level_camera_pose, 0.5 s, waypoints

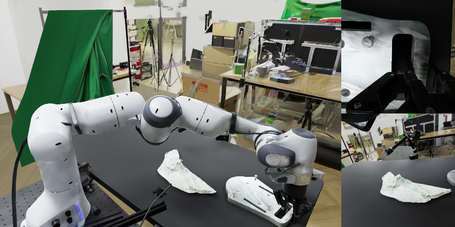R 439 704 659, 7 100 -2, 66 -6 -75, 22. Camera 726, 0 41 91, 100 0 0
R610676415507600498566494425022

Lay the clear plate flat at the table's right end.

R608678407504600495565493425000
